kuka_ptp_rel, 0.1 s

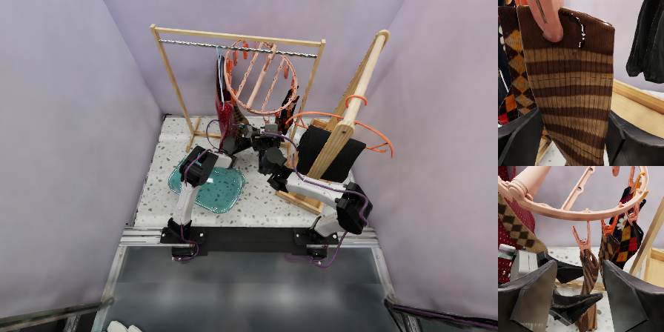R joints 53 84 57 40 54 -13, 358 -63 341, 99 -2 13, -3 -100 4, 52. L joints -31 132 74 81 39 -17, 430 -90 204, 28 -91 31, -96 -29 3, 63. Camera -169 8 973, 49 0 -87, 1 -100 1

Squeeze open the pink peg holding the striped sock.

R: PTP_REL {A1 -0.02, A2 0.00, A3 0.11, A4 -0.12, A5 0.00, A6 0.01}
R: GRIP(50.9)
L: PTP_REL {A1 -0.05, A2 -0.04, A3 -0.05, A4 0.03, A5 -0.03, A6 0.03}
L: GRIP(22.3)
